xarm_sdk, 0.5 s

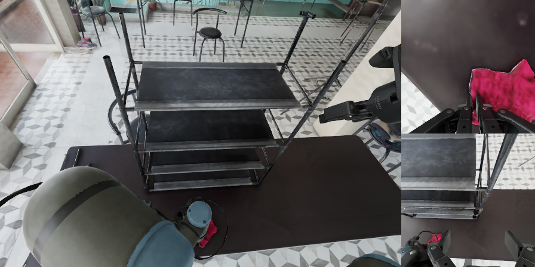R 373 -404 621, 50 2 -86, 1 -100 -2, 87. L 265 -74 21, 0 1 -100, 75 -66 -1, 9. Camera 78 -2 947, 63 -14 -77, -12 -99 8
right.set_servo_cartesian([373.1, -403.8, 621.2, -178.8, -30.3, 0.2])
right.set_gripper_position(848)
left.set_servo_cartesian([264.8, -73.7, 20.7, -179.7, -0.3, 49.0])
left.set_gripper_position(87)

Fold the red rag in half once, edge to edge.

left.set_servo_cartesian([268.0, -76.9, 54.9, -179.7, -0.3, 48.8])
left.set_gripper_position(0)
